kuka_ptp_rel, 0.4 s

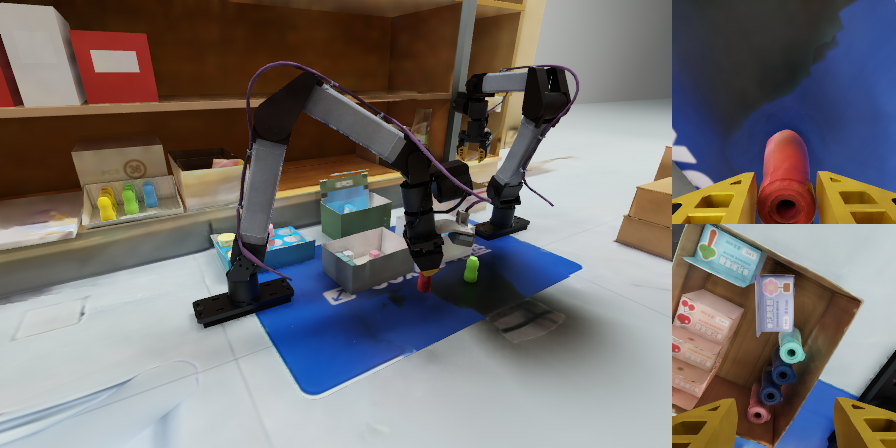R joints -11 71 67 -82 6 50, 191 -454 187, 6 -12 -99, -88 -48 1, 42. L joints -114 105 75 -46 1 5, -156 50 78, -10 -20 -97, -88 48 -1, 25. Camera -624 524 449, 81 -44 -39, -48 -88 0

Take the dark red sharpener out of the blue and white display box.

R: GRIP(42.6)
L: PTP_REL {A1 -0.01, A2 0.54, A3 -1.37, A4 1.43, A5 -0.10, A6 0.11}
L: GRIP(21.7)
